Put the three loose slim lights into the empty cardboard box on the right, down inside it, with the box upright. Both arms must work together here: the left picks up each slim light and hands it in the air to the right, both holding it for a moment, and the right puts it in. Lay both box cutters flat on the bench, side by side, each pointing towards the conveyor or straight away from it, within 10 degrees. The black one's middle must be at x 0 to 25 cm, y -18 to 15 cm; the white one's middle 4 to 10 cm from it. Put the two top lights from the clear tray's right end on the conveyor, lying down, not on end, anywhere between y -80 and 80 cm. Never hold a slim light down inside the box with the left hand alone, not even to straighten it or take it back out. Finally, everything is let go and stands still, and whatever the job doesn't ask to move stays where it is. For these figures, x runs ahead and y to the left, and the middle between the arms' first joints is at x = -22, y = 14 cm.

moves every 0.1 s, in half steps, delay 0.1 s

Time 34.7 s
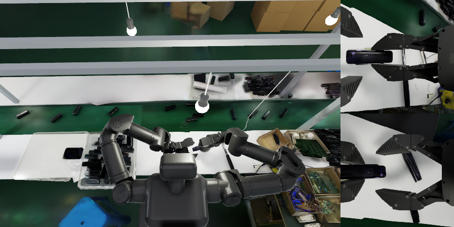C558 R553798368465593508476483595028e639718305 L544799367563572528524516404072e428706356

hold
R510500505498504500490e502508496
R543500522496518498490e505530482
R590502537490540497490e508556461
R632506532480560499490e505570442
R665510511472574502490e502578424
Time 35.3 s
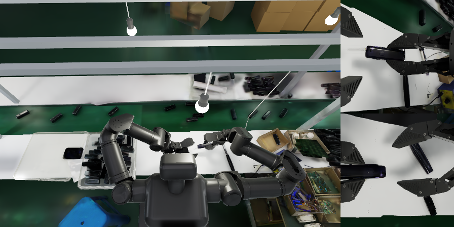C558 R570798373470595507500492600028e640726298 L544799367563572528524516404072e428706356

R681510480466584508490e495576408
R679510444465588514490e488562399
R658510421467584516490e482546399
R620506419473570516490e481530417
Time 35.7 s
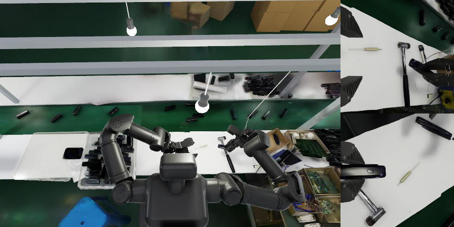C558 R605800364465594503556518581028e639738282 L544799367563572528524516404072e428706356

R571502444485544511490e487516445
R531500474494518504490e495506474
R508500492
hold
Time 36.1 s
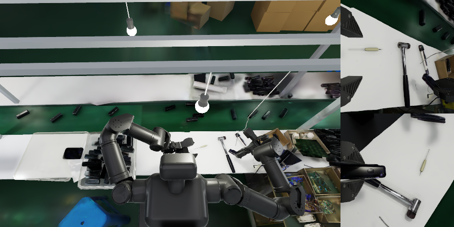C558 R614801357462592503569526568028e637741274 L544799367563572528524516404072e428706356

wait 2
R508500504500502500490e500502500
R523502519504508500490e498508506
R542506540506514498490e499514514
R563510554510518495490e497520524
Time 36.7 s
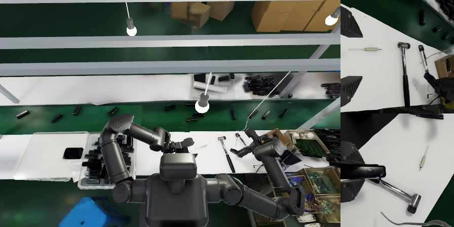C558 R619801360463592507572524564028e636743275 L544799367563572528524516404072e428706356

R580512568512522495490e498522532
R594514573510528495490e496524542
R606516574510532493490e497524550
R612516574510532491490e495520554
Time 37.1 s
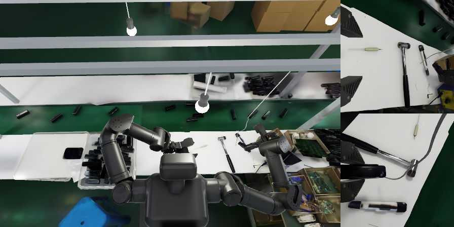C558 R639805374470593520585517551028e636747283 L544799367563572528524516404072e428706356

R618516565508532492490e495516558
R619514555506532492490e495512560
R617514545503530490490e495506558
R610512534501528490490e495500558
